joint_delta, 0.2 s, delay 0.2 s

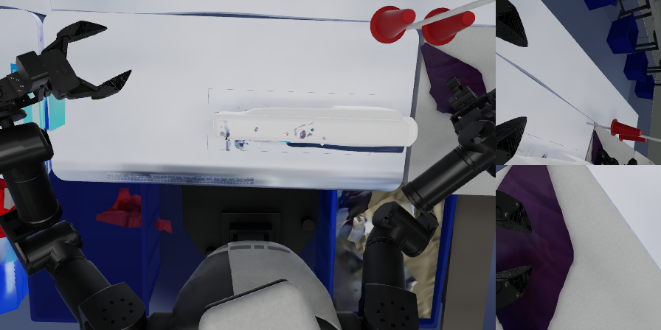R joints -25 -15 -39 -81 -8 80 -9, 433 -593 22, 30 -29 -91, -69 -72 0, 46. L joints -21 43 6 -106 8 47 -79, 518 271 318, 40 -75 -53, -88 -47 0, 91. Camera 446 9 1176, -20 0 -98, 0 -100 0

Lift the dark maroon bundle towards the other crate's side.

R502500501503500494501455 L500500500500500500500501
